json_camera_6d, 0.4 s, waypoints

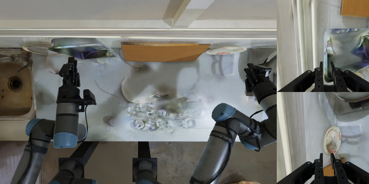R 477 -102 699, 0 -75 66, 0 66 75, 24. L -260 -120 643, -2 -95 31, 3 31 95, 22. Camera 1007, 0 10 -100
{"right": {"position": [0.477, -0.102, 0.699], "rotation": [1.000, 0.001, -0.004, 0.002, 0.664, 0.748], "gripper": 0.024}, "left": {"position": [-0.260, -0.120, 0.643], "rotation": [0.999, -0.031, -0.018, 0.027, 0.311, 0.950], "gripper": 0.022}}

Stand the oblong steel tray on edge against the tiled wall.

{"right": {"position": [0.477, -0.102, 0.699], "rotation": [1.000, 0.001, -0.003, 0.001, 0.664, 0.747], "gripper": 0.024}, "left": {"position": [-0.258, -0.064, 0.626], "rotation": [0.999, -0.032, -0.019, 0.028, 0.316, 0.948], "gripper": 0.022}}
